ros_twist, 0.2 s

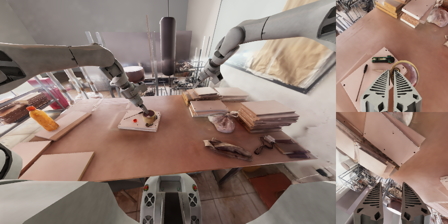R 628 -214 259, 61 11 -78, -56 76 -33, 74. L 424 184 138, 23 -28 -93, -74 -67 2, 13. Base. Camera -107 25 566, 78 0 -63, 0 -100 0

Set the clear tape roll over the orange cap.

right_twist: {linear: {x: 0.000, y: 0.000, z: 0.000}, angular: {x: 0.00, y: 0.00, z: 0.00}}
right_gripper: {position: 0.075}
left_twist: {linear: {x: 0.044, y: 0.138, z: -0.003}, angular: {x: 0.01, y: 0.01, z: -0.12}}
left_gripper: {position: 0.000}
cmd_vel: {linear: {x: 0.000, y: 0.000}, angular: {z: 0.00}}
